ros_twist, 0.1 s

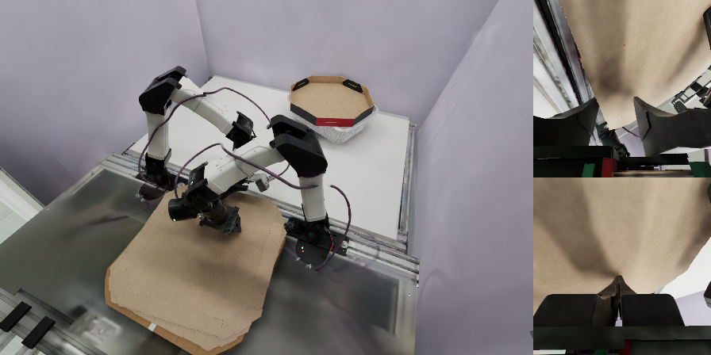R -106 -74 49, 25 0 -97, 97 1 25, 0. L 3 27 40, -50 -4 -87, -85 -15 50, 59. Camera -439 -318 735, 61 26 -74, 40 -92 0

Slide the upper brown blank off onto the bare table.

right_twist: {linear: {x: 0.000, y: 0.000, z: 0.000}, angular: {x: 0.00, y: 0.00, z: 0.00}}
right_gripper: {position: 0.000}
left_twist: {linear: {x: 0.004, y: -0.005, z: 0.062}, angular: {x: -0.01, y: 0.00, z: 0.03}}
left_gripper: {position: 0.051}
